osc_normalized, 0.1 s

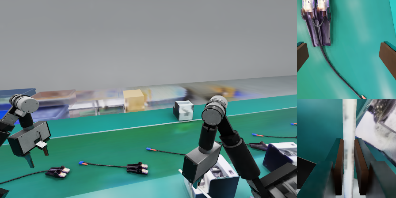R 506 -170 150, 8 3 -100, 60 -80 2, 9. L 649 524 146, 0 0 -100, -99 17 0, 70. Base. Camera 117 -1 626, 94 1 -34, 0 -100 -2

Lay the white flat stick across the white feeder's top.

[0.031, -0.024, 0.053, 0.010, 0.002, 0.003, 0.91, 0.000, 0.000, 0.000, 0.000, 0.000, 0.000, -0.87, 0.000, 0.000, 0.000]
